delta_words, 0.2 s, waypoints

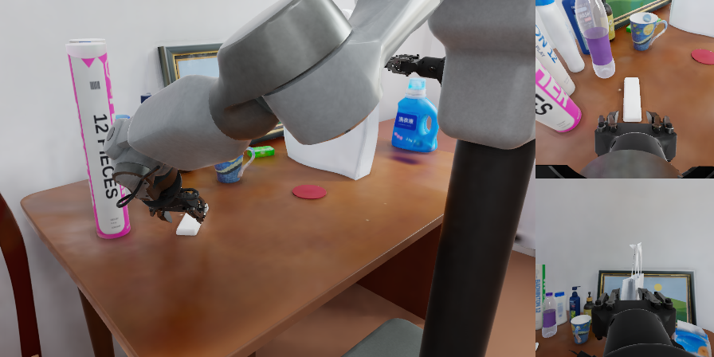R 271 125 1119, -85 -7 52, 52 -2 85, 41. L -172 413 779, 5 75 66, 100 0 -7, 63. Camera 446, 0 38 93, 100 0 0

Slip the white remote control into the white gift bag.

R right 0 tipaway 0 close 1 L right 1 down 17 away 14 tipaway 0 open 1
